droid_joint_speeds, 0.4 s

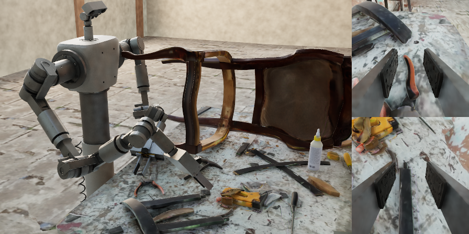R joints 144 -69 -88 -72 33 89 -50, 711 -420 163, 63 23 -74, 61 -74 29, 38. L joints -109 -113 153 -76 -35 48 33, 377 -277 82, -2 -88 -48, -100 3 -2, 32. Camera 1027 -1615 874, -32 88 -34, 94 34 0

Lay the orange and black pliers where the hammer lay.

[0.00, 0.00, 0.00, 0.00, 0.00, 0.00, 0.00, 0.60, -0.01, 0.05, -0.01, -0.16, 0.01, 0.09, -0.08, 0.50]
